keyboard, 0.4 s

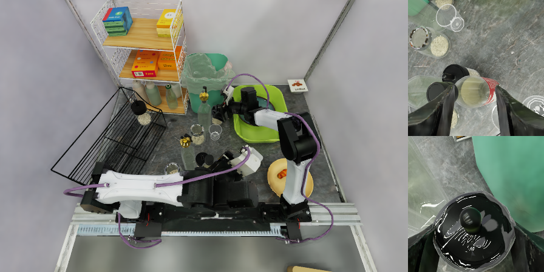R 52 763 588, -83 36 42, 46 2 89, 61. L 60 580 227, 34 49 80, 76 36 -54, 39. Camera 859, -2 86 50, 100 2 0

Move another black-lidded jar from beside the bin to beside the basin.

R> d19 r57 s10 i2 q1 j1 x41
